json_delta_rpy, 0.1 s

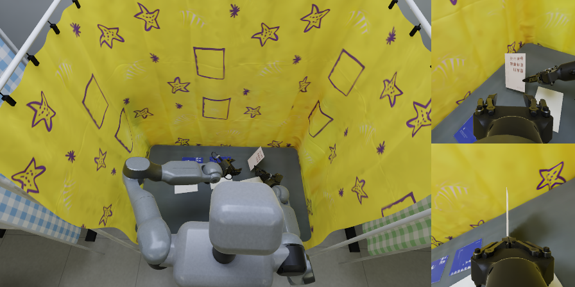R 563 -196 72, 78 32 -53, -1 -85 -52, 1. L 519 -82 174, 54 -49 -68, -76 -64 -13, 61. Camera -106 15 1444, 52 2 -86, 4 -100 -1

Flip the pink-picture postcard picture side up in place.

{"right": {"position": {"x": -0.2, "y": 5.3, "z": 0.2}, "rotation": {"roll": 4.0, "pitch": 1.6, "yaw": -0.6}, "grip": 0.00}, "left": {"position": {"x": 0.4, "y": 0.4, "z": 0.0}, "grip": 0.67}}
